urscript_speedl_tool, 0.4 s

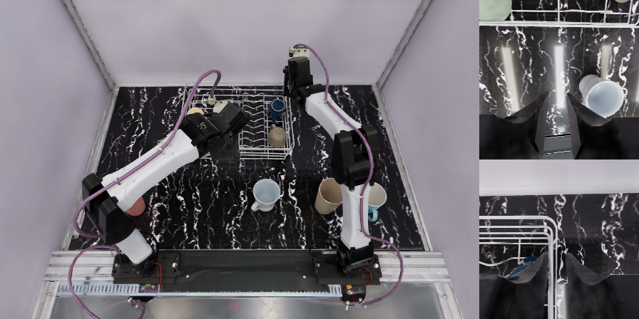R 182 792 767, 2 51 86, 100 -1 -2, 22. L -37 734 449, 11 83 54, 99 -12 -1, 23. Camera 952, -1 86 50, 100 1 0

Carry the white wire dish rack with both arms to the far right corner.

speedl(in_tool([0.000, 0.000, 0.000, 0.00, 0.00, 0.00]), a=5) # right
rq_move(193) # right
speedl(in_tool([0.076, -0.110, 0.042, 0.03, 0.20, 0.04]), a=5) # left
rq_move(184) # left
